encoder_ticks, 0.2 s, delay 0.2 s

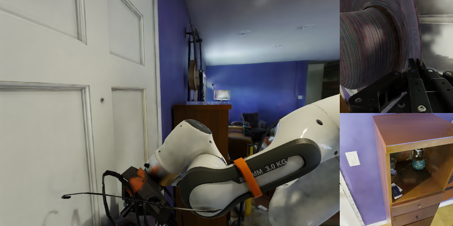R joints -13 -40 50 -149 33 155 95, -281 442 -252, -14 62 -77, -9 77 63, 7. Camera -625 97 100, 87 48 -13, 48 -88 -3
1897,1588,2621,352,2427,3817,3134,7

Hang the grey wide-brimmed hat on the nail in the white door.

1889,1612,2629,360,2404,3839,3150,0
